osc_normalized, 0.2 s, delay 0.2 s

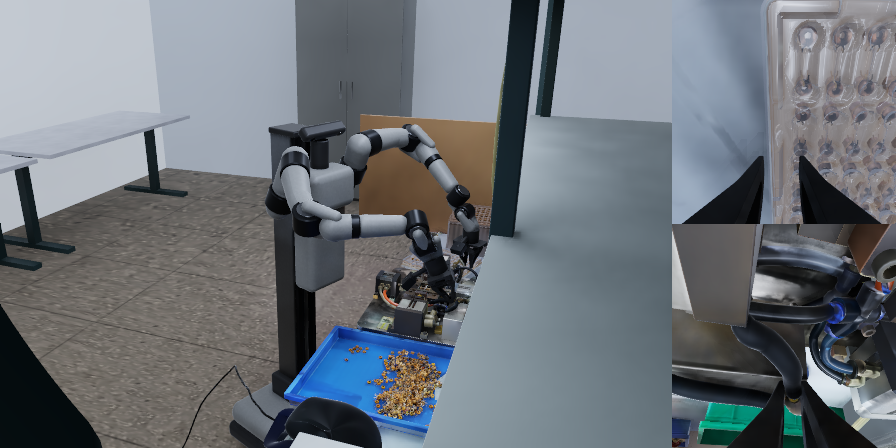R 559 -13 121, 35 25 -90, -58 81 0, 10. L 369 392 34, -1 0 -100, -100 -10 1, 22. Base. Camera 1351 -1302 881, -65 68 -34, 72 69 0

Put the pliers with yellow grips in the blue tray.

[-0.031, -0.040, 0.138, 0.003, 0.020, -0.023, 1.00, 0.000, 0.000, 0.000, 0.000, 0.000, 0.000, 0.50, 0.001, 0.001, 0.005]
